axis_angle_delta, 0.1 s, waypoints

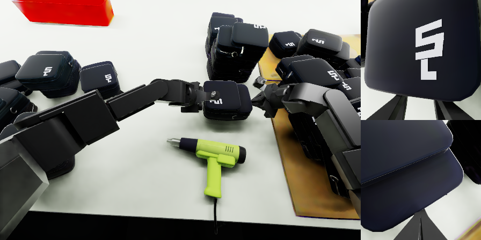R 576 -242 51, 43 46 -78, 85 -50 18, 0. L 584 -52 53, 39 -55 -74, -87 3 -49, 35. Base. Camera 218 26 546, 50 0 -87, 1 -100 0

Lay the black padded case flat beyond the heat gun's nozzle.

right position: 0.0 0.4 0.6; rotation: 0.22 -0.65 0.73 2.2
left position: -0.1 0.3 0.6; rotation: -0.41 -0.68 -0.61 1.9; gripper: 3.6
base: 0.0 0.0 0.0
